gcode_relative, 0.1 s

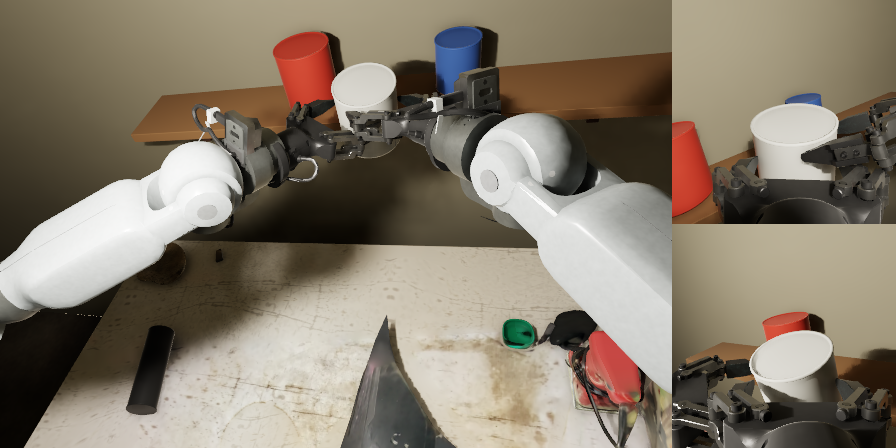R 721 -88 528, 74 63 -23, 61 -77 -17, 89. L 722 -57 516, 85 -48 -23, -52 -84 -17, 89. Camera 157 -210 894, 64 27 -72, 18 -96 -20

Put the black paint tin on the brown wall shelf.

T1 G91 G1 X15.6 Y-0.7 Z-1.5 A0.1 B0.1 C-0.1 S89.4
T2 G91 G1 X14.8 Y-0.6 Z-1.6 A0.2 B0.0 C-0.2 S89.4
